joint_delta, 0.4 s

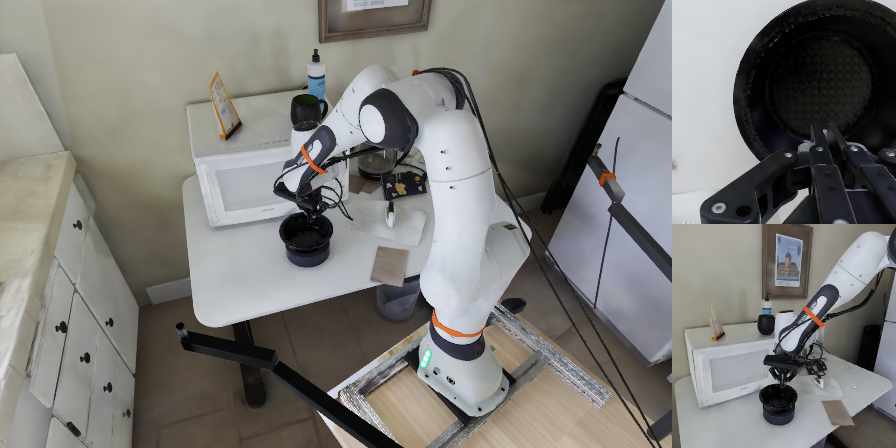R joints 2 27 0 -119 -3 148 69, 591 16 144, 2 -2 -100, 91 42 1, 8. Camera -293 542 1059, 60 -42 -68, -58 -82 0

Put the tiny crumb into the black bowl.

R504582504562515515527493
